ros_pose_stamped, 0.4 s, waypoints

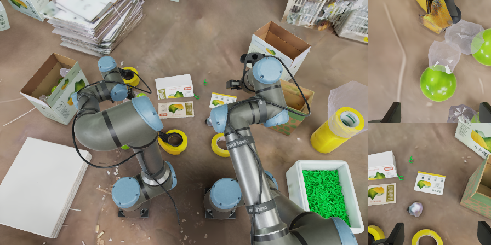R 371 -266 421, 46 -1 -89, 0 -100 1, 87. L 501 303 101, 3 -1 -100, 4 -100 1, 88. Camera -231 -43 1269, 46 1 -89, 1 -100 -1
right_pose: {position: {x: 0.3710, y: -0.2656, z: 0.4213}, orientation: {x: 0.972, y: -0.001, z: 0.235, w: 0.003}}
right_gripper: {position: 0.0870}
left_pose: {position: {x: 0.5010, y: 0.3033, z: 0.1009}, orientation: {x: 1.000, y: 0.021, z: 0.013, w: 0.004}}
left_gripper: {position: 0.0876}

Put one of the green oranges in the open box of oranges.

right_gripper: {position: 0.0876}
left_pose: {position: {x: 0.5022, y: 0.3004, z: 0.0794}, orientation: {x: 1.000, y: 0.021, z: 0.000, w: -0.001}}
